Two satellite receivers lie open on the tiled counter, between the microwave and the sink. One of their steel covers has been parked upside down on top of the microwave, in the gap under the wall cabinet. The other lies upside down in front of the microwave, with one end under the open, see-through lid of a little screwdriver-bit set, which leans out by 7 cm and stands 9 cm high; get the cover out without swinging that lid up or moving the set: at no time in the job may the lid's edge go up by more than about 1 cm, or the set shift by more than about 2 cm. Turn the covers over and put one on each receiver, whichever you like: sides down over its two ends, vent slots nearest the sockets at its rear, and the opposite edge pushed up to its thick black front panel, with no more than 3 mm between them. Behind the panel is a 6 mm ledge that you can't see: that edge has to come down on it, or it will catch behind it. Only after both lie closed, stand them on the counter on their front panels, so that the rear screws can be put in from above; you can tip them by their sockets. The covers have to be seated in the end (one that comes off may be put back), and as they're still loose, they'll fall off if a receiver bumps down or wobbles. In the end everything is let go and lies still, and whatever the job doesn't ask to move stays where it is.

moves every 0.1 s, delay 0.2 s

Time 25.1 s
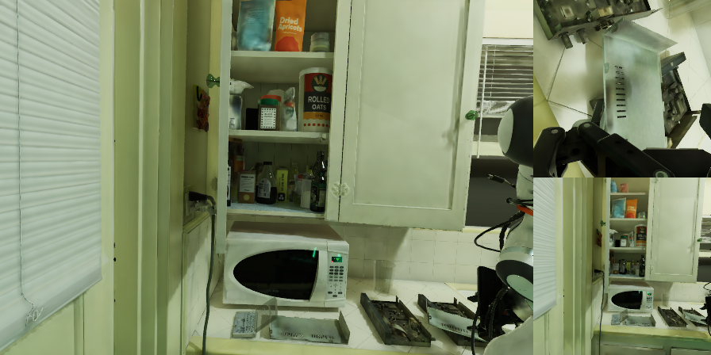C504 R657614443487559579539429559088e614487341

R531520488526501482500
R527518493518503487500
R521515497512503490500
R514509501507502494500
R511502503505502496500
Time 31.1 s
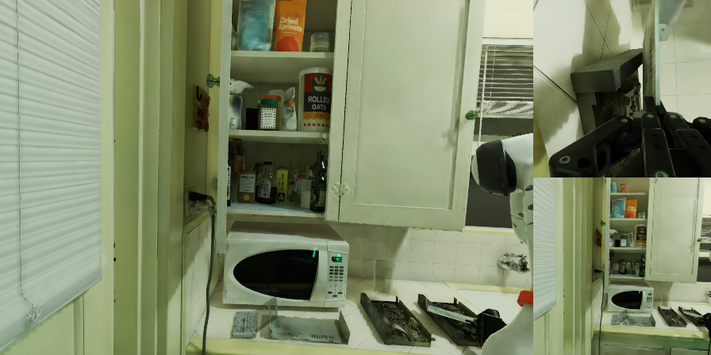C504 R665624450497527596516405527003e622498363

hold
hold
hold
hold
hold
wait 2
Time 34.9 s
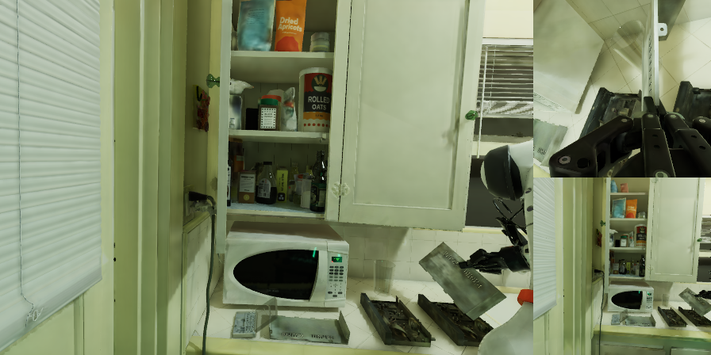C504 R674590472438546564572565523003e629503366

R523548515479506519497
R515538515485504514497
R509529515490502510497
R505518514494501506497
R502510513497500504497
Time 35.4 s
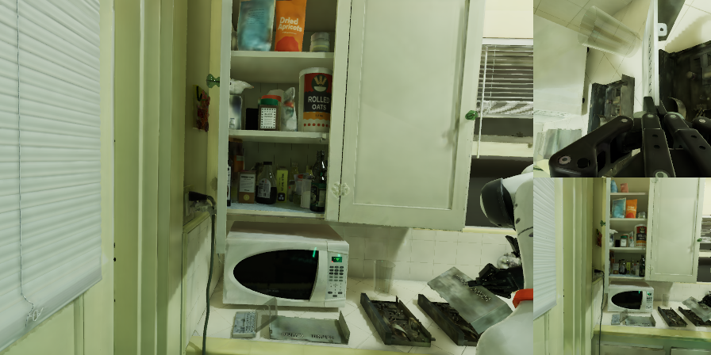C504 R681605473434547558559581502003e637514375

R501504511498500504497
R500503510498500504497
R501503509498500504497
R500505509498500503497
R500506508
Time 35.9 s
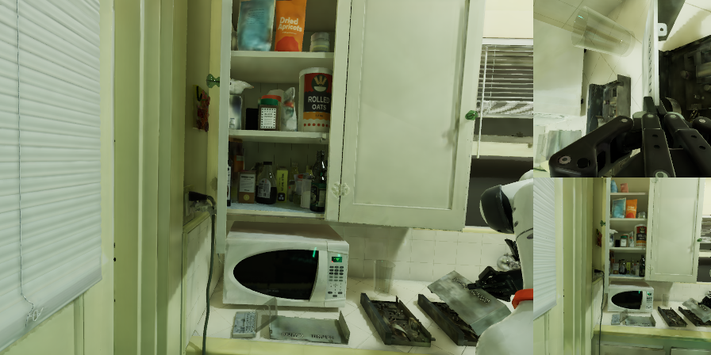C504 R682607474433547557557582499003e639518377

R500505506
R500503503
hold
R501498500
R501497499
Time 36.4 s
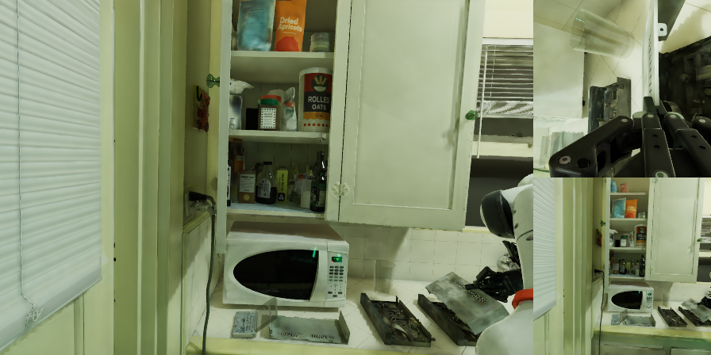C504 R682609476432547556555583498003e641520378

R500498499
R499499499
R498499499
R498499499
R498499499
R498499499
R498499499
R498499499
R498499499
R498499499
R498499499
R498499499
R499500498
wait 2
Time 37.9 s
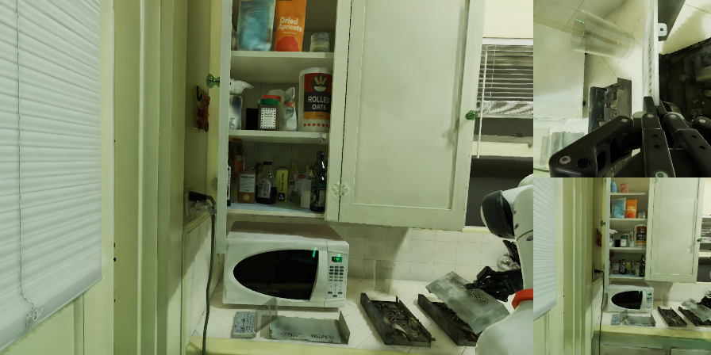C504 R682608476432546557555583498003e641520378

hold
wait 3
R499506500500500497497
R497509500500500495497
R496512500500500493497
R496513499500499493497
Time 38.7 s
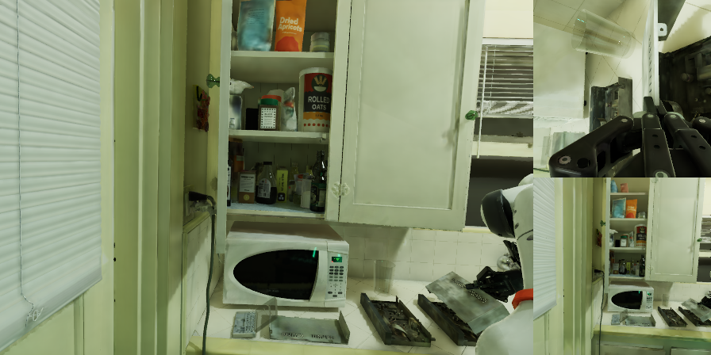C504 R682608476432546557555583498003e640520378

R497510498500499494497
R499510497500499495497
R500510497500500496497
R501511497500500496497
R501509497500500497497
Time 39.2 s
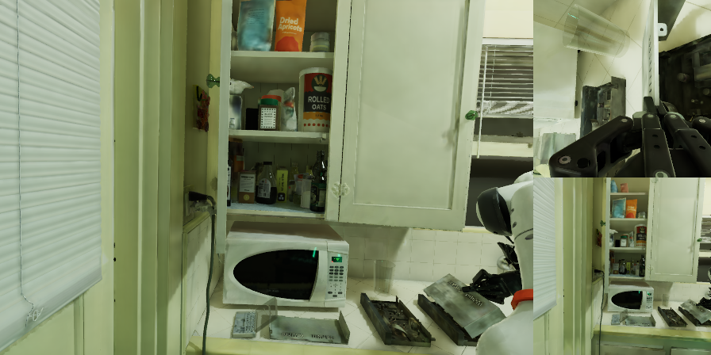C504 R680612477434549557559581498003e638519379

R501507498500499497497
R502504499
R503503500
R503503500
R503503500
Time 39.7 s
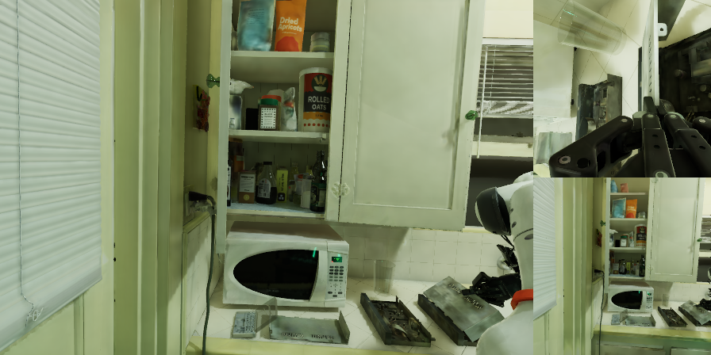C504 R679613476435550557559580498003e638519379

R502503499
R502502499
R501502499
R501502499
hold
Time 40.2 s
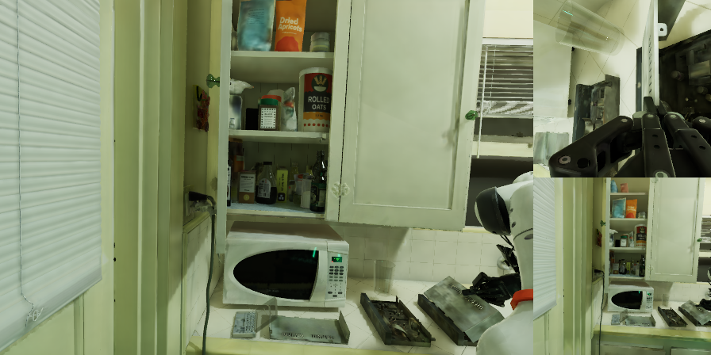C504 R680614476435551557561579498003e638519379

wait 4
R500502501
R499504501
R498506501
R498507501
R498507501
R499506500
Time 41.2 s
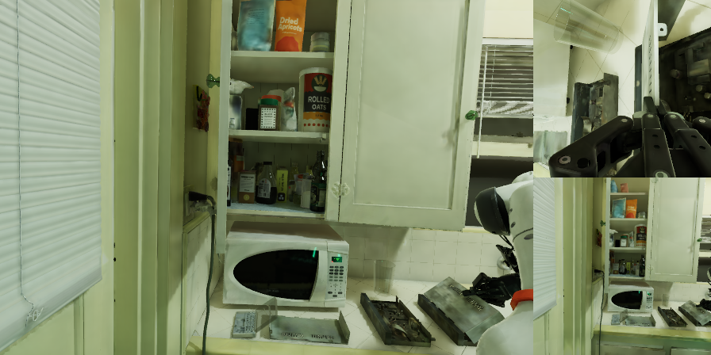C504 R680614476435551556561579498003e638519379

R500504500
R500503500
R500503500
R500503500
R500503500
R500503500
R500502501
R500502501
R500502501
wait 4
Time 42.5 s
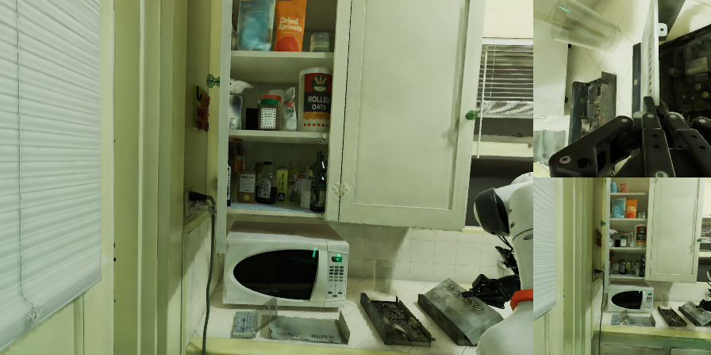C504 R679615476435552556561579498003e638519379

hold
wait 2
R499499501499500500514
R500499500499500500513
R501500500499500500530
R502498500499500500521
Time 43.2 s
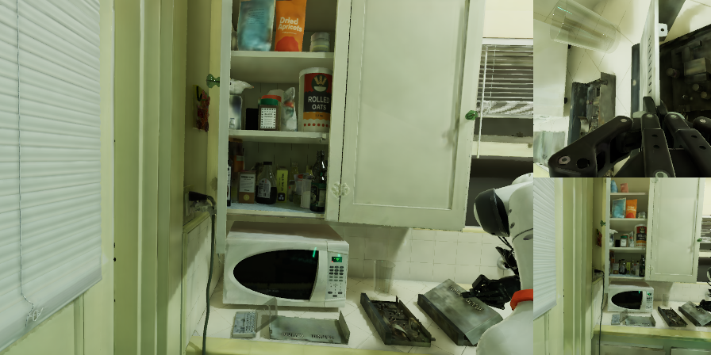C504 R679616476435551556561579498013e638520380

R505499500500500500528
R508500500500500500521
R513504500500500500513
R518507500
R521508501
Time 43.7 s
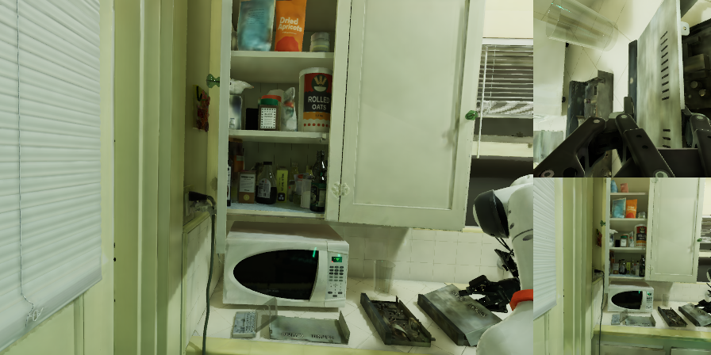C504 R679618476435552556561579497042e638521380

R521507502
R518502503
R516500503
R514497503
R512496503
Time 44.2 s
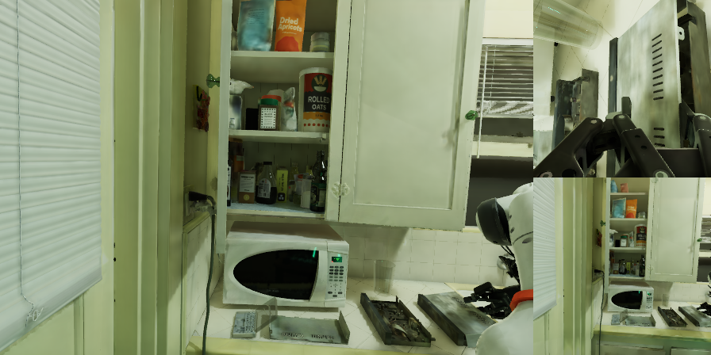C504 R684625475436553556562578496044e641525381

R512497503
R513499502
R511499501
R511501501
R511502500
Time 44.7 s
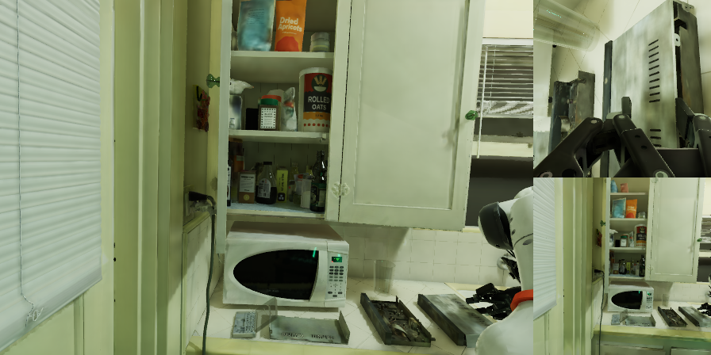C504 R686625475436552556562579497044e643527382

R511502500
R510502500
R509502500
R508502499
R507502499
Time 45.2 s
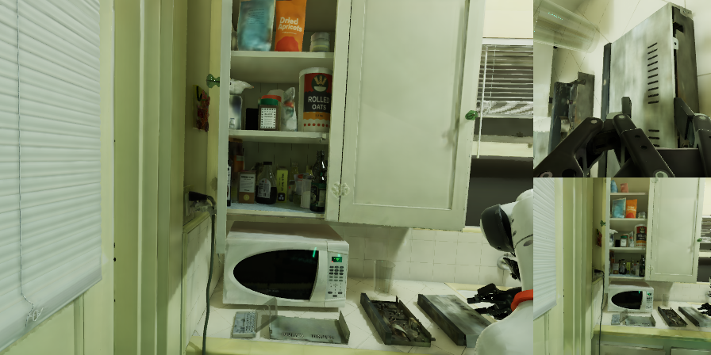C504 R687625476435552556561579498044e644528382

R507502499
R507502499
R504499500
R501494501
R499491502
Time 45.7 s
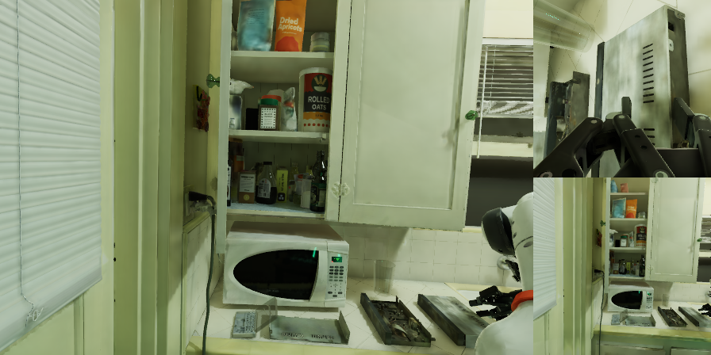C504 R689628475436552556561579497044e645530382

R498492501
R498494499
R499497498
R499498497
R499498497
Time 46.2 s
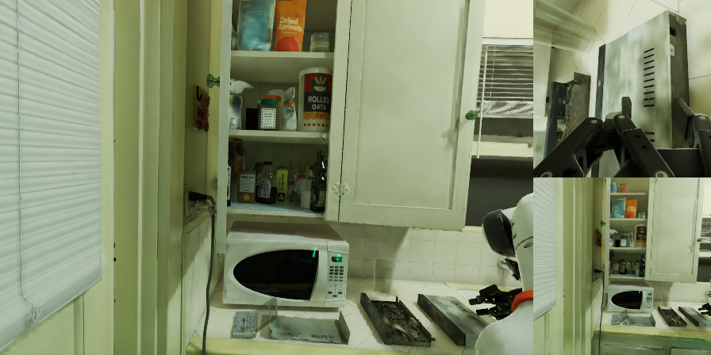C504 R689626476435551556562579499044e645531382

R499498498
R499498498
R498498499
R498499499
R498499499
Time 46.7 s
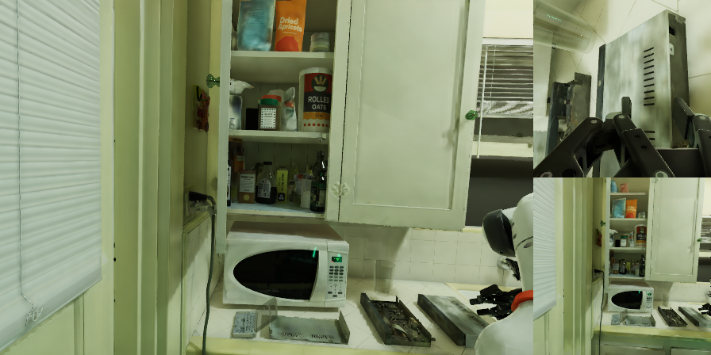C504 R689626476435551556561579498044e645531382

R498500499
R498500499
hold
hold
hold
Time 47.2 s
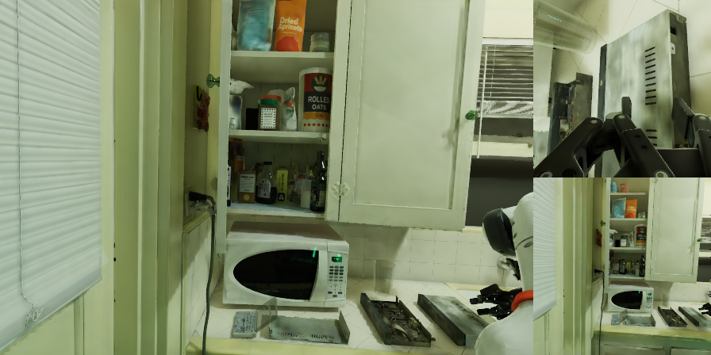C504 R689625475435551556561579498044e645530382

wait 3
R502501500
R500502500
R499502500
R498503500
R497503500
R498503500
R499502500
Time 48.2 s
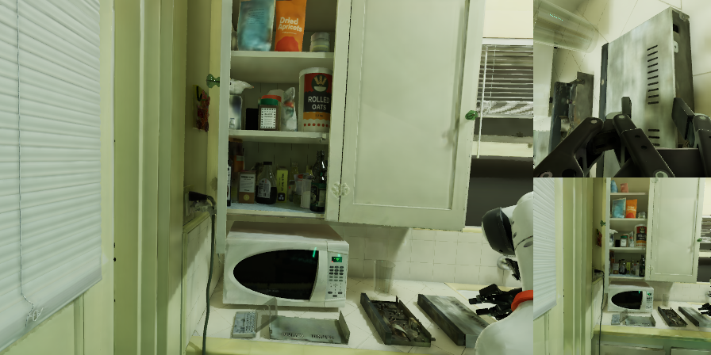C504 R688625475435551556560580498044e645530382

R499503501
R499503501
R499503501
R499503501
R499502501
R499502500
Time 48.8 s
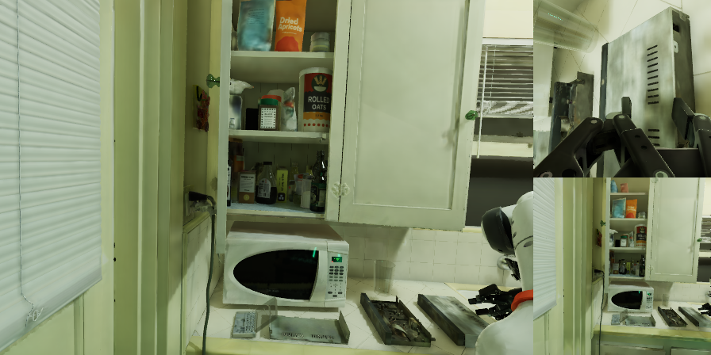C504 R688625475435551556561579497044e645529382

R499502500
hold
hold
hold
hold
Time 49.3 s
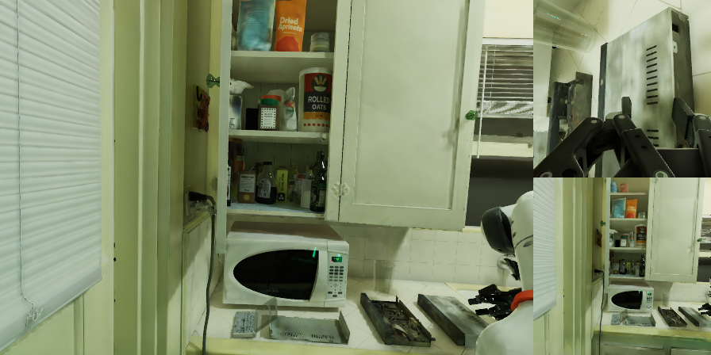C504 R688626475435552556561579498044e644529382

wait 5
R498495499501499499500
R498489498501499498500
R485480492506492491500
R473472485511486484500
R457470477516478477500
R446471470520474472500
R441477466522471470500
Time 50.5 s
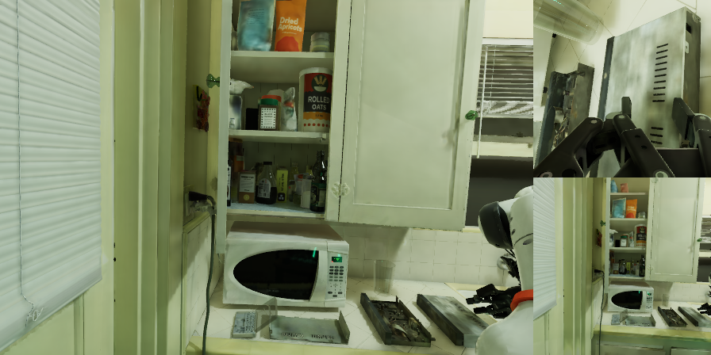C504 R684624474435554554568573509044e641525381

R440481463523469470500
R440484463523468470500
R442485464523467470500
R444485468522466471500
R445485472522466472500
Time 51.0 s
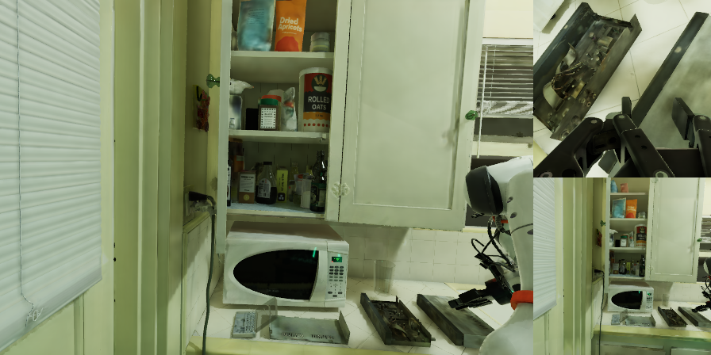C504 R658620464438565544575532558044e625506373

R445485477521465472500
R445486480521464472500
R446486484520463472500
R447486487519462473500
R448486491517461474500
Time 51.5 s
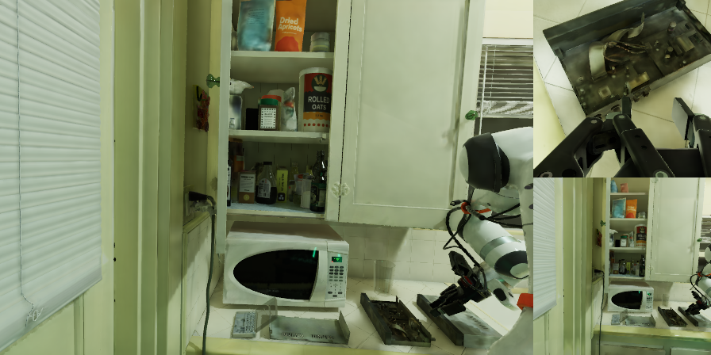C504 R637620457444575535547494588044e615496362

R449487494516460475500
R451488497515460476500
R453489499514460476500
R453491501514459477500
R453492503513458478500
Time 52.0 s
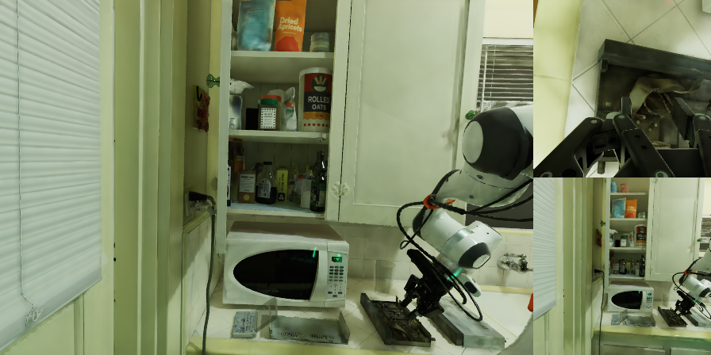C504 R612620452456587522484469594044e607490352

R453494505512457479500
R453495506512457480500
R453497508511457481500
R453499509510456481500
R457500511509458482500
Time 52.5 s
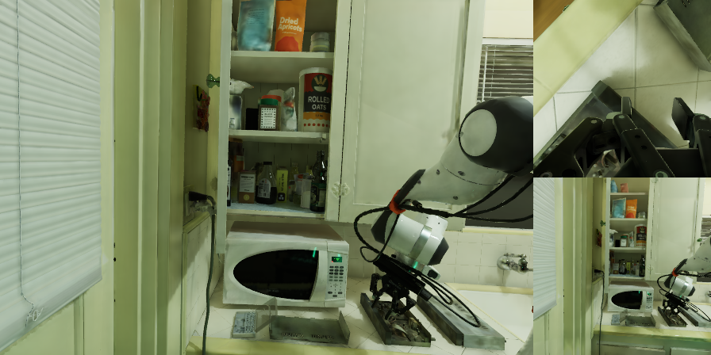C504 R590621451471595513429470563044e601488349

R460502513508461483500
R468504515506467486500
R474505518505473488500
R484503520504481491500
R492501522503487494500
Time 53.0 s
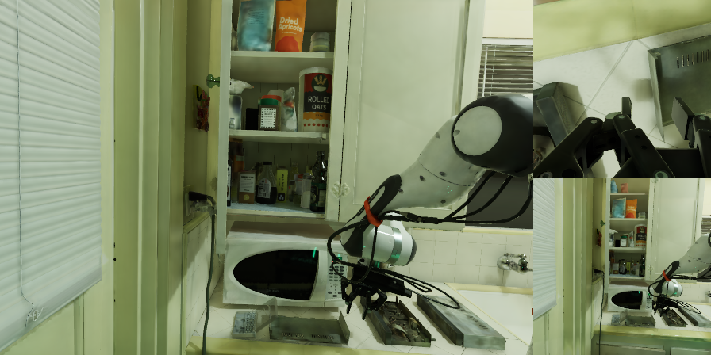C504 R573622449484598510404482521044e597489349

R499499522502494496500
R504498521502498498500
R506496520
R506496519
R505496519
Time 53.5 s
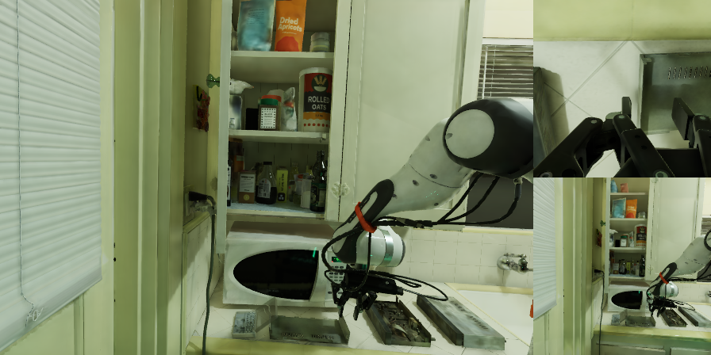C504 R568624450489599510401488505044e595490351

R505496519
R506497517
R506498512
R505500506
R503500501
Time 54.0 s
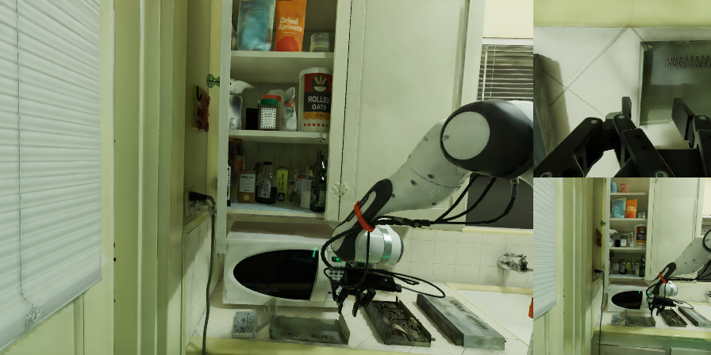C504 R569623454489599512401488505044e594490352

hold
R499499497
R499499497
R499499497
R499498497
R499498498
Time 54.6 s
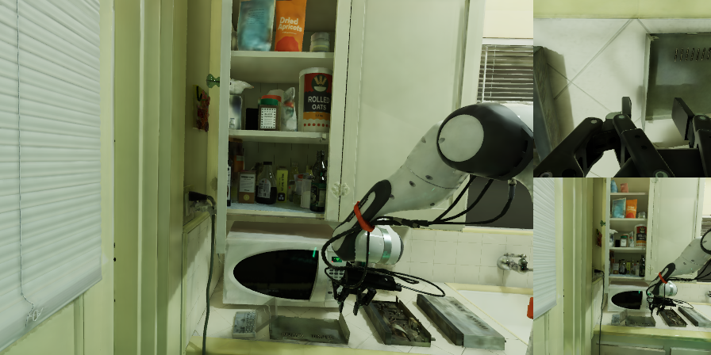C504 R570623455489599512401489506044e594491354

R499498498
R499498499
R499498499
R499498499
R499498499
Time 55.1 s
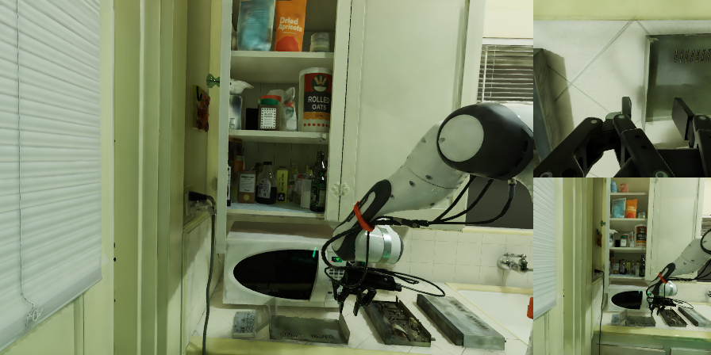C504 R570623455489599511401489506044e594491354

R499498498
R499499498
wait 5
R500512501
R499521503
R498528505
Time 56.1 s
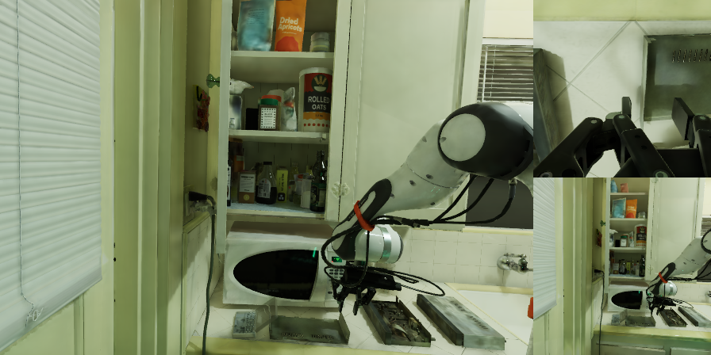C504 R570623454489599511401489506044e594491354

R497526508
R495527509501500500486
R494524510501500501486
R493521511501500501488
R493519512
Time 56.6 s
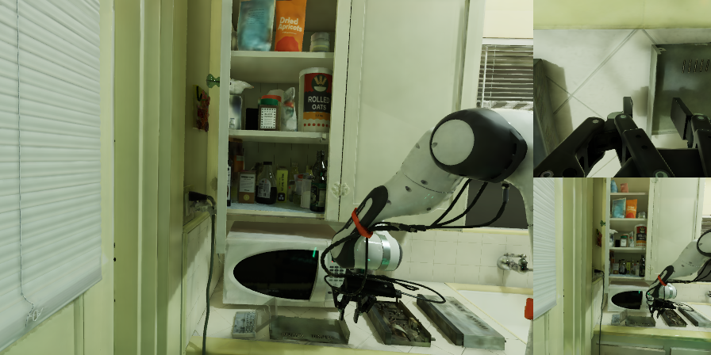C504 R570630453491599509401490506032e593492357

R493517513
R493517513502500502500
R494516513502500502500
R494516513502500502500
R495514512502500502500
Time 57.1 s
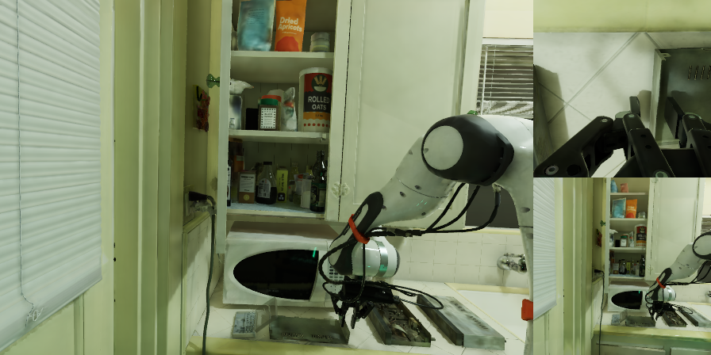C504 R570634453491599509401491506030e592494360

R495511512502500502500
R495508512502499502500
R496507511502499502500
R496506511502499502500
R496506511502499502500
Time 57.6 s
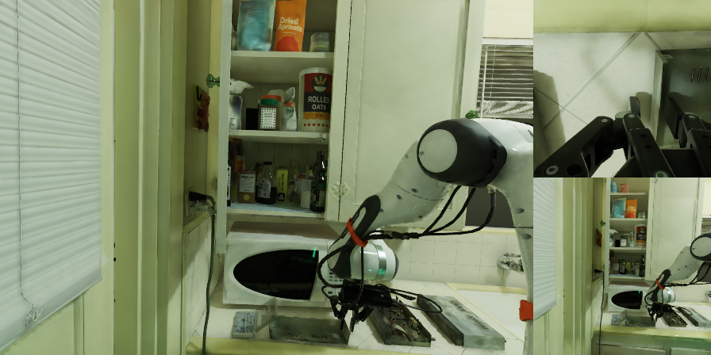C504 R569636454491599509401491507030e591495362

R497506509
R499505507
R501503504
R501501502
hold
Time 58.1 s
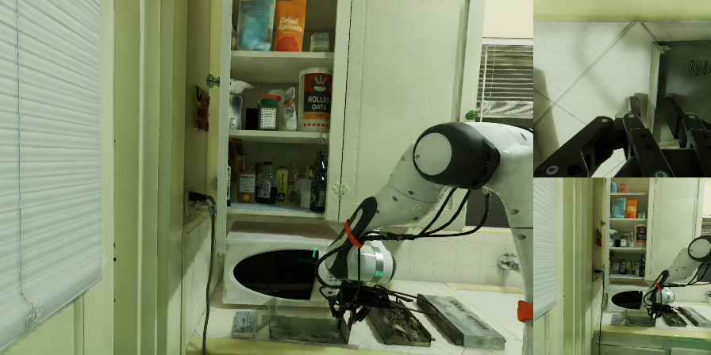C504 R568638456490599511401489506030e590496363

R500498499
R499498498
R500498498
R500498498
R500498498
R500498498
R500498498
R500498498
R500498498
R500498498
R500499498
R501499498
R501500498
R501500498
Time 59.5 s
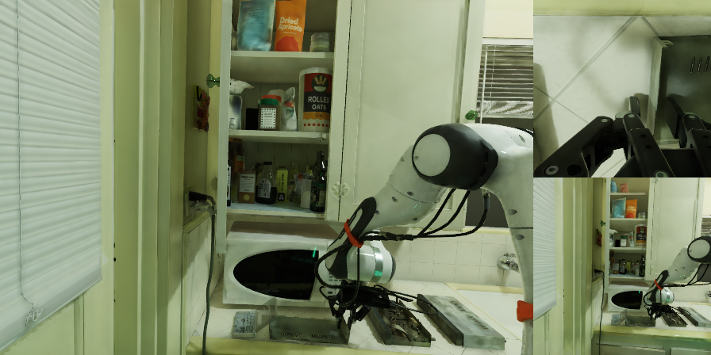C504 R568637457490599511401489505030e590497364

R501500498499500500470
R500500498500500500470
R500500499500500500473
R500500499500500500482
R500500500500500500492
hold
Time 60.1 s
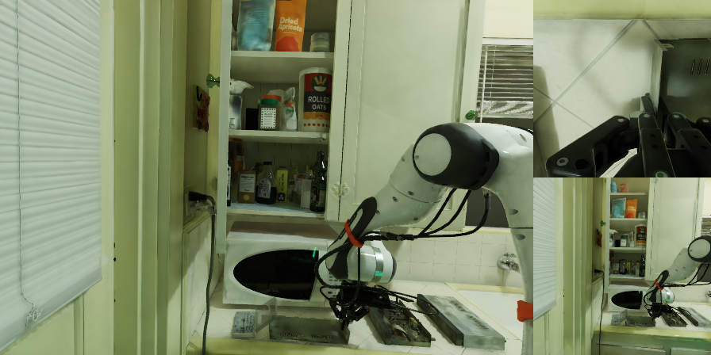C504 R568638456490599511401489506003e591496364

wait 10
R507497500
R514494500
R528493500
R539492499
R541480498
R537468497
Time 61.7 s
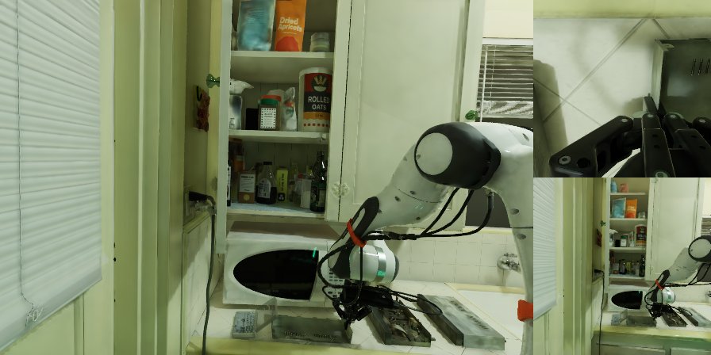C504 R573637457490599511401489506003e592495362

R532456496
R530448495
R537459494
R545472492
R550485492
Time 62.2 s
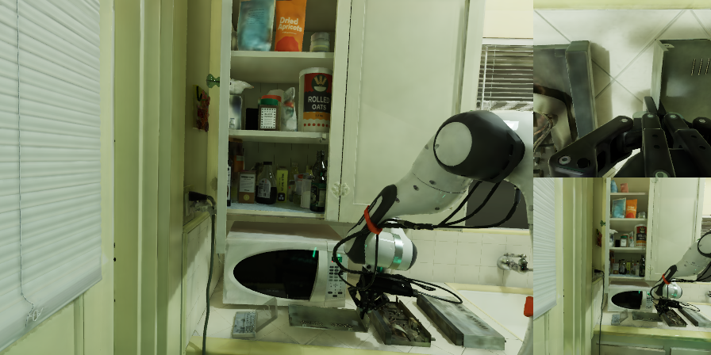C504 R585624457489599512401488507003e597492356

R553495492
R553499493
R552500494
R539499496
R538498496
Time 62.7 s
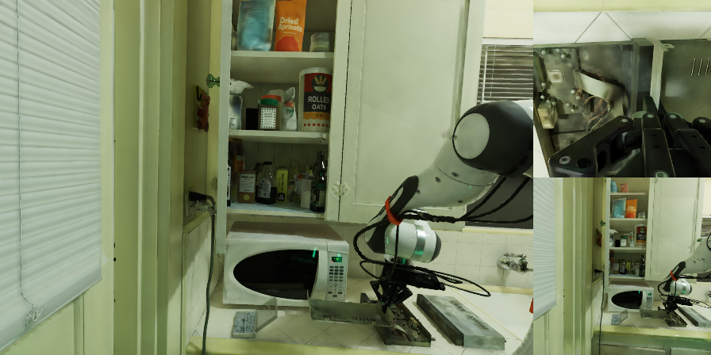C504 R604621455490599512401489507003e602489351

R539498497
R545498497
R538498498
R540498499
R540498501
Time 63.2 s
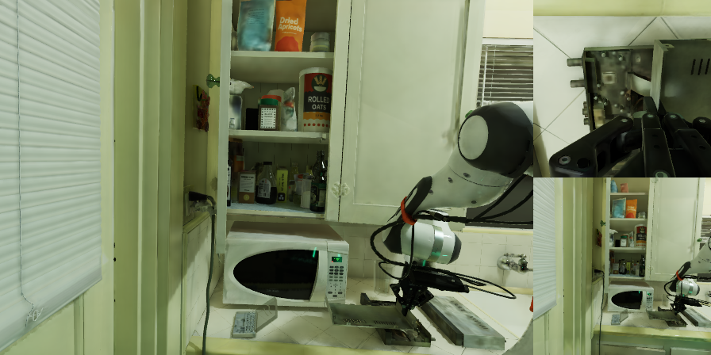C504 R619622452490599511401490506003e605489351

R543498502
R538498503
R536501504
R531505506
R527507506
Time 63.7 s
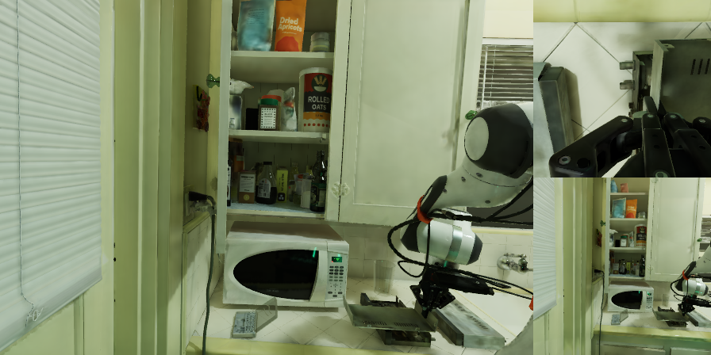C504 R632621450490599512401489506003e607489351

R525508507
R520507507
R515509507
R510510508
R508512508
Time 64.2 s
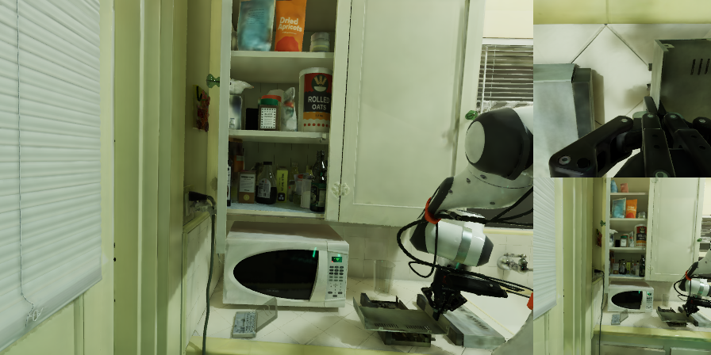C504 R639622450490599512401489506003e609490353

R508513508
R508513508
R509512509
R509509509
R509506510
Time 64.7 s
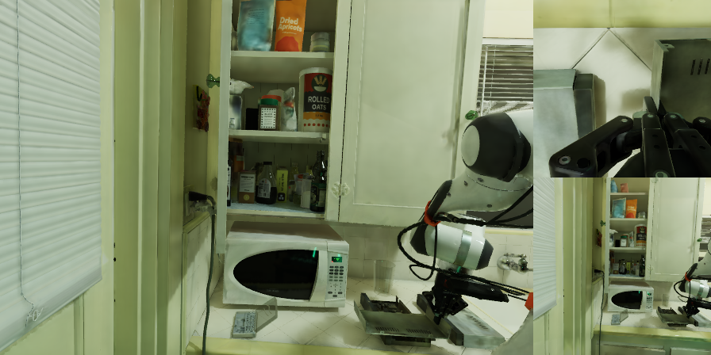C504 R640626449489599510401488506003e609491355

R508504510
R508503510
R508503510
R508503510
R507503508
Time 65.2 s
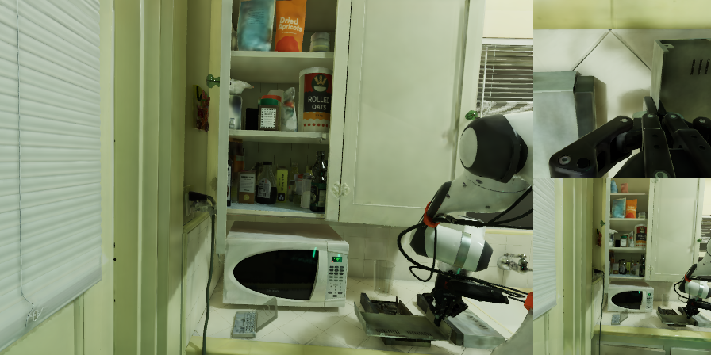C504 R640627449489599510401488506003e609492356

R505503506
R503502503
hold
hold
hold
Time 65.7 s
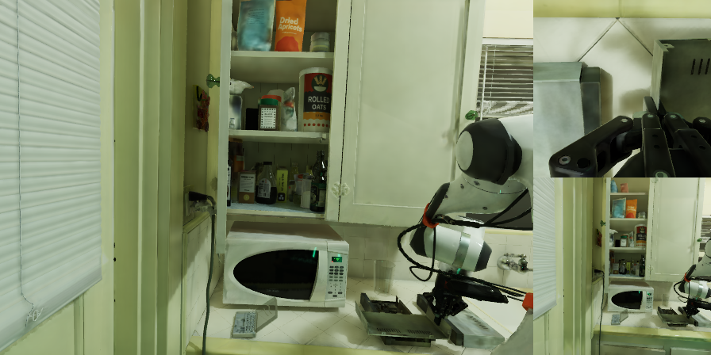C504 R642627452489599511401489505003e610493358

hold
R500500499500500500533
R500500499500500500533
R500500499500500500531
R499500499500500500522
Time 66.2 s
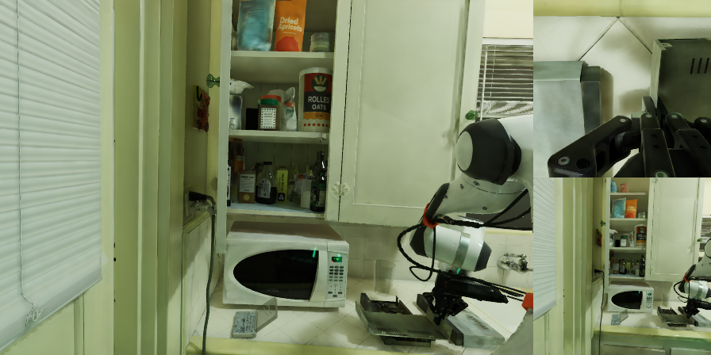C504 R642627452489599511401489505010e610493358

R499500499500500500513
hold
hold
hold
hold
